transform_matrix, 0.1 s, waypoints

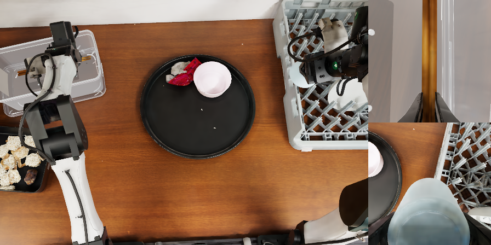R 418 -298 240, 47 10 -88, 19 -98 -1, 64. L 587 442 29, 36 56 -74, 82 19 54, 13. Camera 28 47 893, 37 -2 -93, -5 -100 0
right matrix: 0.860 0.190 0.473 0.418 0.162 -0.982 0.100 -0.298 0.483 -0.009 -0.875 0.240; gripper: 0.064
left matrix: -0.443 0.821 0.359 0.587 0.805 0.188 0.563 0.442 0.395 0.538 -0.745 0.029; gripper: 0.013

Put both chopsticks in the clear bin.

right matrix: 0.859 0.186 0.478 0.418 0.159 -0.983 0.096 -0.299 0.487 -0.006 -0.873 0.240; gripper: 0.059
left matrix: -0.438 0.822 0.364 0.587 0.806 0.179 0.564 0.442 0.399 0.541 -0.741 0.030; gripper: 0.026
